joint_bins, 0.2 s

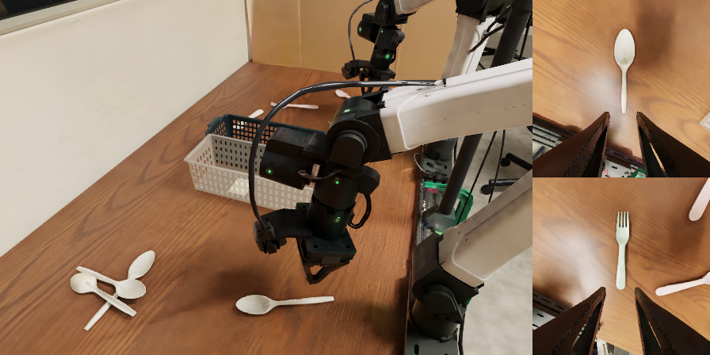R joints -42 87 59 -59 -9 -75, 209 -408 92, 13 10 -99, 53 -85 -1, 40. L joints 0 65 42 -59 -4 -27, 191 270 94, 13 8 -99, 49 -87 0, 35. Camera 120 633 540, 30 -74 -60, -93 -37 0

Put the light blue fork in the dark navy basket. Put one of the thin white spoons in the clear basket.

139 136 117 150 129 140 111 136 148 121 157 130 136 96
